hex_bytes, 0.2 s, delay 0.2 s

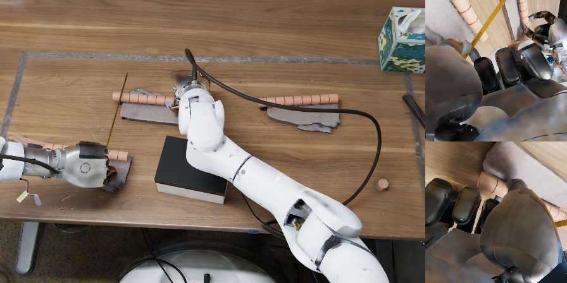R -93 1077 648, -21 98 3, -19 -1 -98, 19, tips -19 -152 238, -19 -179 239, -3 -143 149, 20 -139 146, 38 -145 136. L -251 1038 446, 6 88 47, 99 -10 6, 0, tips -15 155 233, -17 162 232, -4 148 149, 15 150 144, 34 154 132. Camera 1114, 0 90 44, 100 0 0

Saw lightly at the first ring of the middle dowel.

7EE7FC7ED8067F97F6E808008008008008008008008008008008008008008008008428198238027CE7EFFFF800800800800800800800800800800800800800800800
